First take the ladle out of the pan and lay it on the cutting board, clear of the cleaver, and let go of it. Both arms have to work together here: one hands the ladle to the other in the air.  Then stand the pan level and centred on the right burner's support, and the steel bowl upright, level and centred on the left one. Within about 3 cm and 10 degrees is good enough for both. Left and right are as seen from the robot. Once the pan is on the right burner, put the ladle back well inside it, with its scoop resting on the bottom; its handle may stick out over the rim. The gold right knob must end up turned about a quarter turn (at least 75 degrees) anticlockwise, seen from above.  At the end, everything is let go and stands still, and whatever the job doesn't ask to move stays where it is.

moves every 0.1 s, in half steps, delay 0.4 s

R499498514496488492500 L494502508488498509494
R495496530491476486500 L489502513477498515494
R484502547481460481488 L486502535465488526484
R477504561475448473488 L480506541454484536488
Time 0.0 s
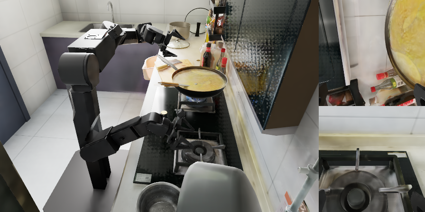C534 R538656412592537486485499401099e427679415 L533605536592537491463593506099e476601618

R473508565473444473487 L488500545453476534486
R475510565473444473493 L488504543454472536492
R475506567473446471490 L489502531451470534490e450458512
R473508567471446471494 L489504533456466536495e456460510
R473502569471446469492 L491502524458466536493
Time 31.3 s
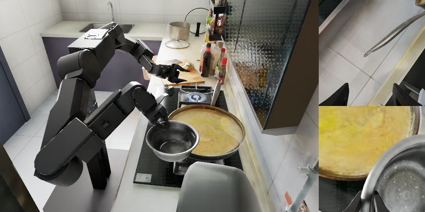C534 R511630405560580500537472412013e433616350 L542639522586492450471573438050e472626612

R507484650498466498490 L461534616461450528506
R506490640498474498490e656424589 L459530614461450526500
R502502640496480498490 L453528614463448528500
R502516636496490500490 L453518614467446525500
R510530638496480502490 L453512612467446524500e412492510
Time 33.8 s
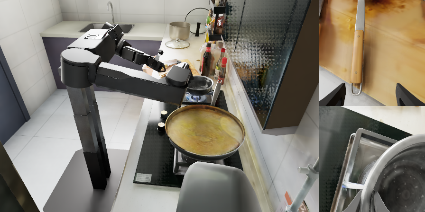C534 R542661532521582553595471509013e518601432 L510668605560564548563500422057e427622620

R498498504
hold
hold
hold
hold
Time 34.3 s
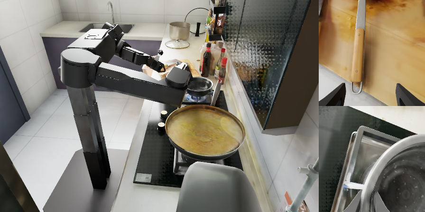C534 R542662532520582553595471509013e518603432 L510669605559565548563500423057e426623620

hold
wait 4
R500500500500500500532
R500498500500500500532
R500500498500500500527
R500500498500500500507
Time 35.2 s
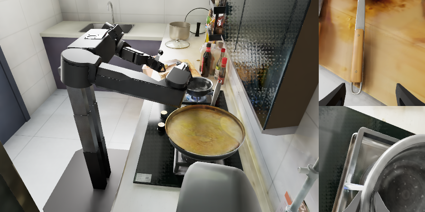C534 R541662532520582553595471509013e518604432 L510669604559564548563500422057e427623620

R498480494
R495460488
R480436467494498506500 Le492512494
R477420443488496509500 Le492512494
R472450407479496513509 L496510498
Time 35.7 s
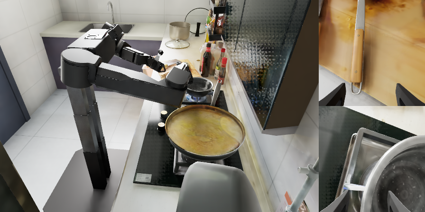C534 R541662532520582553595471508044e518603431 L510669604559564548563500422057e427623619

R457490386469496519509e493482428 L498502504
R445528382467494522511e489506432 L498502504
R439544391471496525507 L498502504
R433552387469502521507
R431552383469506515505
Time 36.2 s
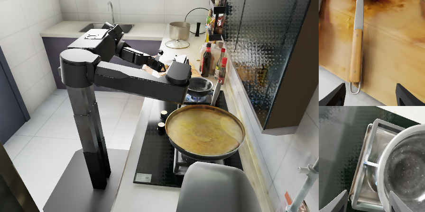C534 R534651520510590542598483514050e518596424 L510669604560565548563500422057e426624619

R423538381474510511500 Le490512492
R419530384476516505500e477476425 Le490514492
R419522388480518499500e475466429 L496506498
R425514391480516493500
R452522412488512491500 L495512514
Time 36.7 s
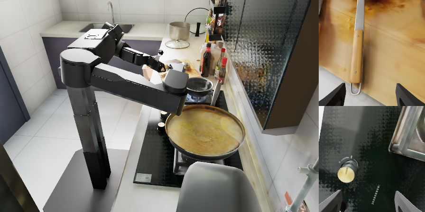C534 R520660494496599516599502513062e514596410 L511668605560564548563500422057e426625619

R463542428492506498500 L487526529500504500500
R482558453494506502500e493500486 L484550551
R493570468496504504500e500506500 L495562556502496506500
R503560474 L518554555502496504496
R511552483 L530548549e511534485
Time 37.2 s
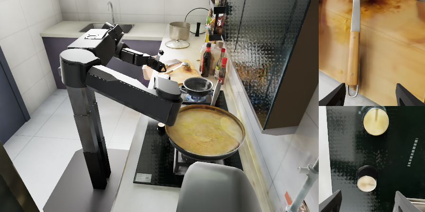C534 R507667471502600502600498497062e509594396 L511669605562564546560499420057e423627618

R499546488 L534534535502496498494e515536485
R496538490 L523528525
R498520496 L506522508
R498510498 L502508502
R496504498 L502504496
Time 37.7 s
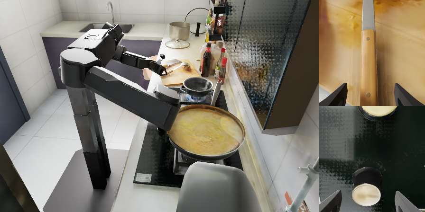C534 R506680466501600501600499494062e508598394 L515681616561564547561500421053e418630615

R496504498 L502504496
R498504498 L502504496
R498504498 L502502496
L502502496
hold
hold
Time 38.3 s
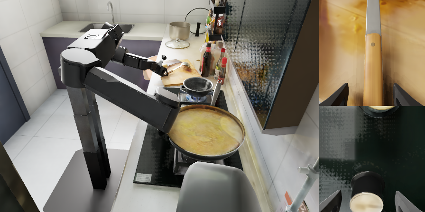C534 R506683465501600500600499494062e508600395 L516684618560564548562500421051e420633614

hold
hold
R500500500500500500495
R500500500500500500495
R500500500500500500490
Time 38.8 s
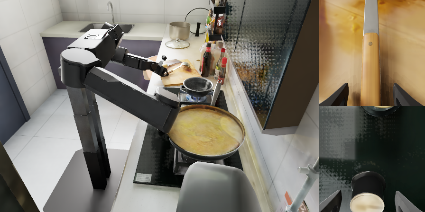C534 R506684465500600500600500494062e508600395 L516684618561564547562500421051e420633614

R500500500500500500490
R500500500500500500490
R500500500500500500490
R500500500500500500490
R500500500500500500490
R500500500500500500490
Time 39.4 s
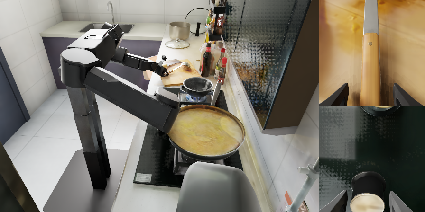C534 R506684465500600500600500494047e508600395 L516684618561564547562500421051e420633614

R500500500500500500490
R500500500500500500495
R500500500500500500495
R500494498500476500495
R500492498500452500505
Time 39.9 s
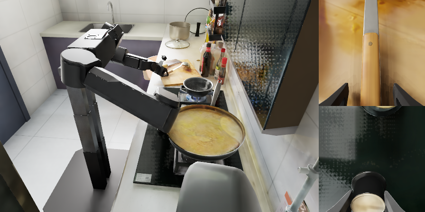C534 R506684465500600500600500494036e508600395 L516684618561564547562500421051e420633614

R502492498498432498500
R502494498496416494500e511482520
R502494498496412498500e511488524
R504496500498416506500
R508496502500412502500
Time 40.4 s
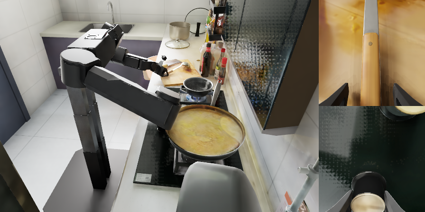C534 R506684465500600501598500519036e509597396 L516684618561564547562500421051e420633614

R508496504502410494500e507510516
R504492504502428496500e500520502
R500492506500444500500
R500490506498458500500
R498490506500470498500
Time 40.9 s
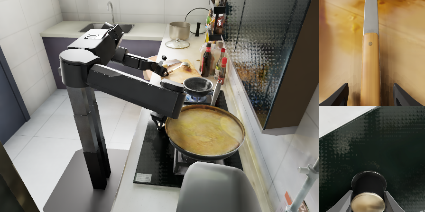C534 R506684464500600499548500588036e513593404 L516684618561564547562500421051e420633614

R500490506504484498500e504474510
R498492506e504476508
R502490504
R500492506
R500492506
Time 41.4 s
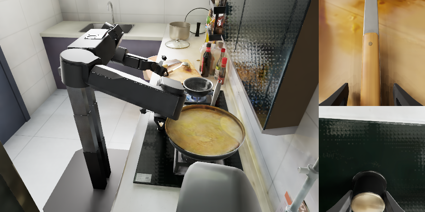C534 R506684464501600498508502600036e513596406 L516684618561564547562500421051e420633614

R500490506
R500492506
R500492504
R500494504
R500492504500498500519 L500500500500500500460
R500492504500498500519 L500500500500500500460
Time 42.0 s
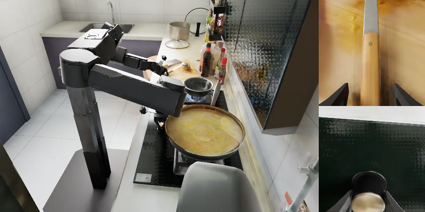C534 R506684464501600499507501600036e514594407 L516684618561564547562500421051e420633614

R502498500500500500513 L500500500500500500464
R500508492 L500500500500500500480
R502508492 L500500500500500500480
R502506492 L500500500500500500480
R502504494
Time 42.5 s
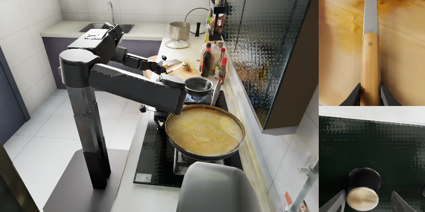C534 R506682466502600500505500600053e514592408 L516684618561564547562500421021e420633614

R500482496 L500478498
R498460498 L500454496498500502490
R492436502 L505410478492508502490
R490418502502502496500e496418500 L512372461492518498490
R473426471508518502500e478424453 L519356435488528495490
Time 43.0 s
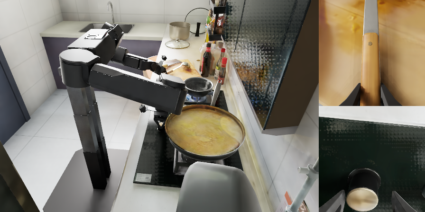C534 R505682466501600499505501600054e514591408 L516684618560564548562500421021e420632614

R465438434510532508500 L518364411480532497490
R453458390513548519500 L515380393474536499490
R448464378517556521500 L517388385472540499490
R456462374515560517509 L519396383472542497490e530494507
R458464372511562518509 L525398381474542493490e546506506
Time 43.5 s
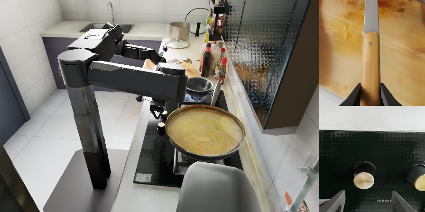C534 R500667465498600504515497599054e510580402 L516665610560573533556492417021e421622619

R468464377507562516515 L527404377477540489490
R474464377505564516511 L518412373481542489490
R483470391503556512514e348498425 L514424369485544489490
R492476402502552510509e367504446 L514430371487544487490
R501480432502538506509 L512438371491544484490e598500496
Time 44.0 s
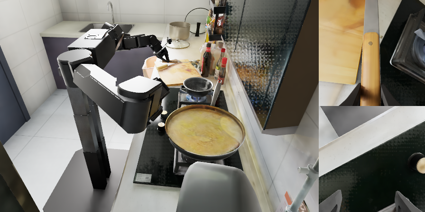C534 R489658435486597520563493577064e482576365 L519644582560579490529467410021e427618621

R508484446498528502505 L510440373491542482490e605512485
R505492474500514502500 L508450366491544482490
R503496488500508500500 L506458362493544482490
R502498494 L506464362499544484490
R502498496 L504468360503546484490
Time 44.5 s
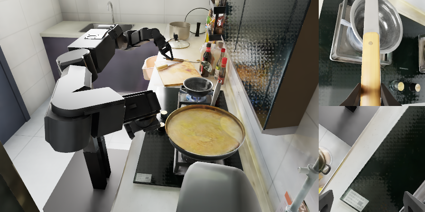C534 R484652413486595529589499546083e451574349 L524628551557571458494452412021e449617621

R502498496 L504476362511548485490
R502498496 L508486366516546489490
R502498496 L516492369524544489490
L516500369530544491490
L516510369538544490490
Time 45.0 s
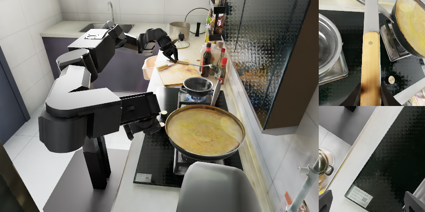C534 R484651411486595529590500543084e449574349 L527619517545564437455455423021e482620609

L520518371542544488490
L521538381540540490490e581414382
L523554391536534492490e561420387
L519572427532524495490
L517578443520516497490
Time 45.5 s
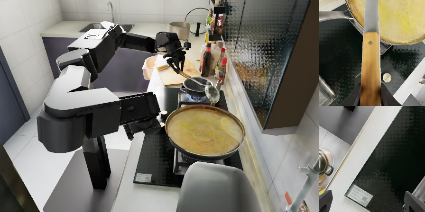C534 R484651410486595529591500542084e448574349 L529619483525577441422480441021e513610583

L509576470512508499490
L507574486506502502490e505510480
L498562494e502508492
L498546504504500504490
L500518500
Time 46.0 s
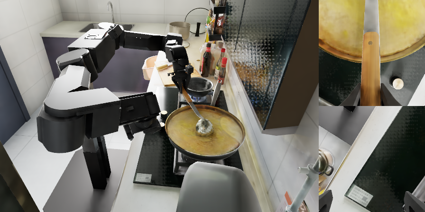C534 R484651410486595529591500542084e448574349 L532633462518588457408500462021e526598560

L498510500
L496508500
L496508500
L496508500
L496508500
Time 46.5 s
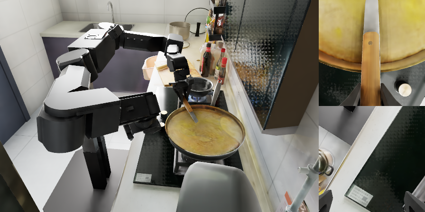C534 R484651410486595529591500542084e448574349 L533643460517590459407501463021e526599557

L498506500
L498504502
L498504502
L498504502
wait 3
L500502500500500500530
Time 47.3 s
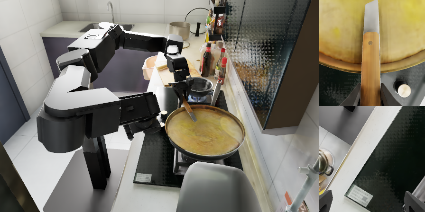C534 R484651410486595529591500542084e448574349 L532643460517589458407500463021e526600557

L500500500500500500530
L500500502500500500526
L500496500500500500507
L496478508
L495458516e499462516
L489418531498502498511e495438532
L492384544500502492511
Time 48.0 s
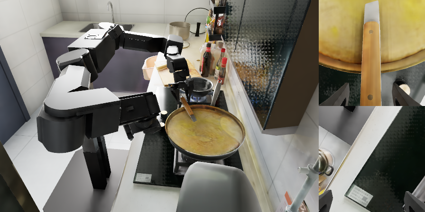C534 R484651410486595529591500542084e448574349 L532644460516589458407499463049e526600558

L490374542498500492522
L486384537496502494517
L489412527496502494518e483422533
L495434522498500494511e483424527
L501462516504500492506
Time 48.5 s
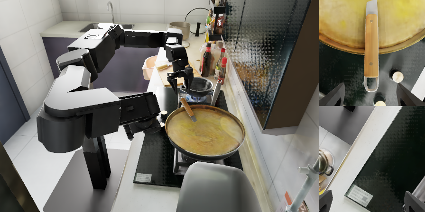C534 R484651410486595529591500542084e448574349 L530630466514590459407498462063e525591563

L498486508
L496498504
L498498504
L496498504
L496498504
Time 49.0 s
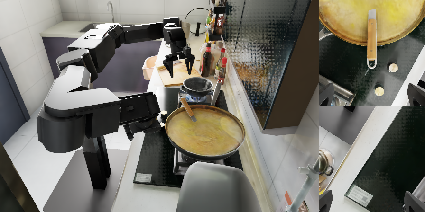C534 R484651410486595529591500542084e448574349 L528614471516589458407499463084e522577568

L498498504
L500496504
L502496502
L500496500
hold
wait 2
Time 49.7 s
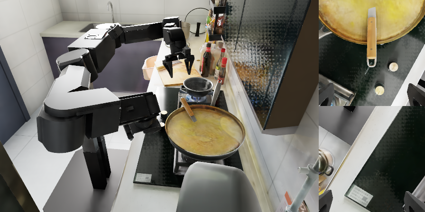C534 R484651410486595529591500542084e448574349 L528615471516589458407500463084e522577569

hold
hold
hold
hold
hold
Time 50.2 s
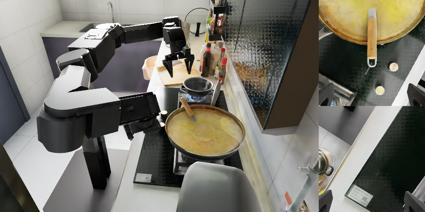C534 R484651410486595529591500542084e448574349 L528614471517589458407500463084e522577569

hold
hold
hold
hold
hold
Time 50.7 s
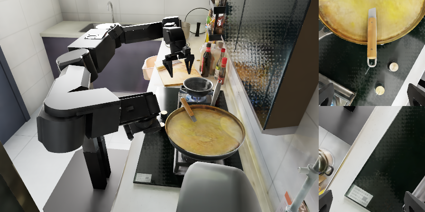C534 R484651410486595529591500542084e448574349 L528614471517589458407500463084e522577569

done
